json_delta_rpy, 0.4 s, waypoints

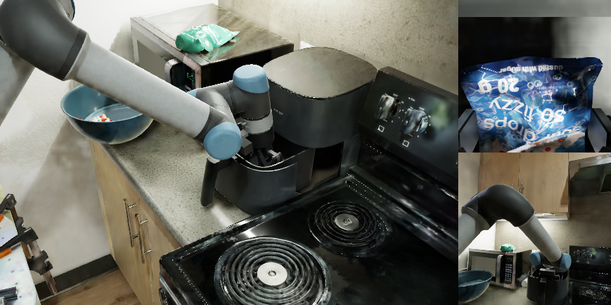R 728 -117 62, 19 1 -98, -7 100 0, 73. Camera 123 -902 787, 44 70 -56, 85 -53 0

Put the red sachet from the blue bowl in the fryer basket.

{"arm": {"position": {"x": -1.3, "y": 0.8, "z": -3.8}, "rotation": {"roll": 0.0, "pitch": 0.1, "yaw": 0.0}, "grip": 1.00}}
